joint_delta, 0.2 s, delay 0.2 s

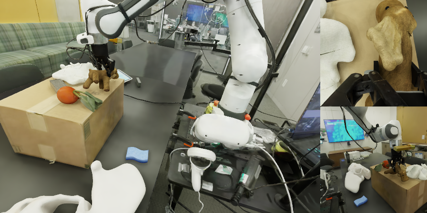R joints -15 28 21 -101 -24 124 -67, 645 1 327, -4 -17 -98, -99 10 2, 48. Camera 179 679 651, 18 -84 -52, -95 -29 14

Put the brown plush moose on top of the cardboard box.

R516535484524466510533532
